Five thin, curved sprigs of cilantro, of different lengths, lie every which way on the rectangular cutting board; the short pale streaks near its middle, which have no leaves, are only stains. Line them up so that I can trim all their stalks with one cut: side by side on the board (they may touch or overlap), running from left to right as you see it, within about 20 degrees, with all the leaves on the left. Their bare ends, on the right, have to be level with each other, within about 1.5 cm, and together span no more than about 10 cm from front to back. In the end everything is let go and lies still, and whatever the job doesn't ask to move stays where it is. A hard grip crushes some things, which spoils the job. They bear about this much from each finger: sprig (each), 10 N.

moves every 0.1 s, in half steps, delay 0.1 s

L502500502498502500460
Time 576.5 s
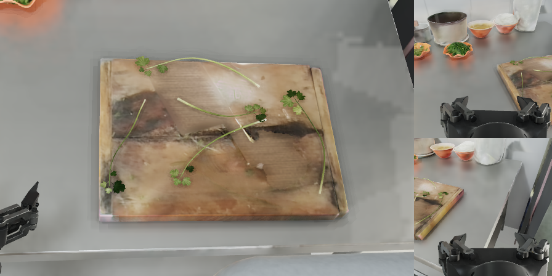C561 R657677338465559572590498545090e633657211 L462674325516556581598499481090e471635180

L506502504498504500460
L519504517492514502460
L533510525486522503460e388480539
L552514542480536509472e320452582
L566528547471546513485
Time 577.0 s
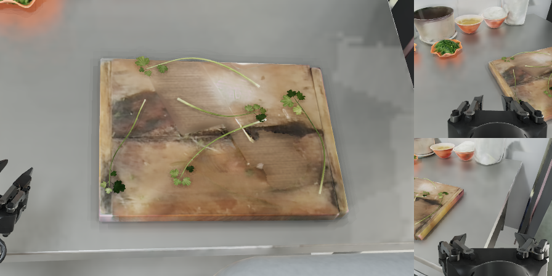C561 R657677338465559572590498545090e633657211 L469676330527565571594499465024e451626194

L575532559469554519500
L580546558465560524500e301296790
L577552561467562529500e391202878
L571556569470562535500e506192905
L577566575470566543500e603254899
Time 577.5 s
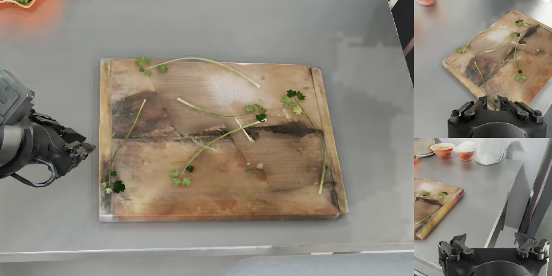C561 R657677338465559572590498545090e633657211 L489683343541583537568498427020e417587253

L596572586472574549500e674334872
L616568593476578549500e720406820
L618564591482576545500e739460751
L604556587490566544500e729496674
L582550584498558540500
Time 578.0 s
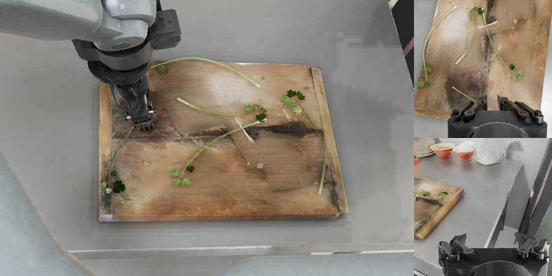C561 R657677338465559572590498545090e633657211 L512699362514599501513499401020e456560318

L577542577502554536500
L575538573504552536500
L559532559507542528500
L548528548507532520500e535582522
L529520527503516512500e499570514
